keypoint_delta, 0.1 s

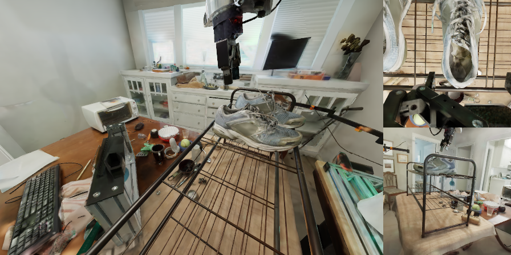R 127 72 393, 23 97 -13, -50 0 -87, 89. Camera 567, 0 51 86, 100 0 0

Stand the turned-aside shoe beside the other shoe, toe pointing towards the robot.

done
